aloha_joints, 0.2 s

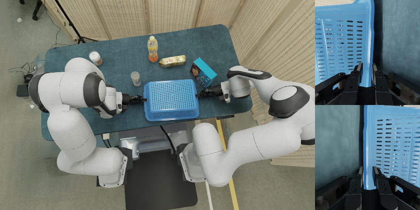R joints 100 -45 -139 -132 18 122 79, 371 -320 24, -4 88 -48, -3 48 88, 18. L joints -8 26 3 -148 -94 118 -143, 359 45 29, 4 -88 -47, -2 47 -88, 18. Camera -5 -37 1078, 30 -1 -95, -6 -100 -1
[-0.134, 0.448, 0.058, -2.576, -1.636, 2.053, -2.492, 0.21, 1.739, -0.782, -2.419, -2.297, 0.320, 2.132, 1.387, 0.21]

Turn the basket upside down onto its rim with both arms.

[-0.118, 0.456, 0.064, -2.567, -1.599, 2.037, -2.488, 0.21, 1.724, -0.786, -2.420, -2.284, 0.325, 2.105, 1.397, 0.22]
